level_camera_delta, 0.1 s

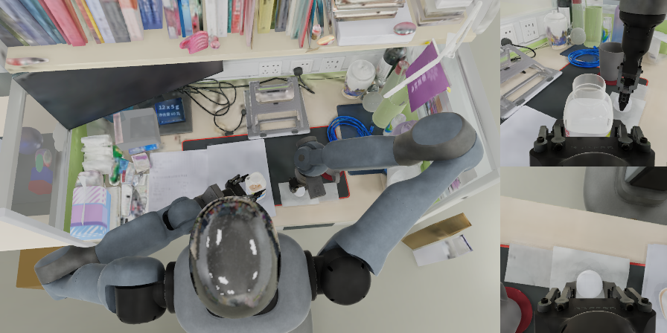R 160 1261 373, 0 100 0, -97 0 -25, 38. L 18 1199 379, 70 53 48, 57 0 -82, 57. Camera 1299, -1 94 34, 100 1 0

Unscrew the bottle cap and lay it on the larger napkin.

R501512499500500500462 L500500500500500500460
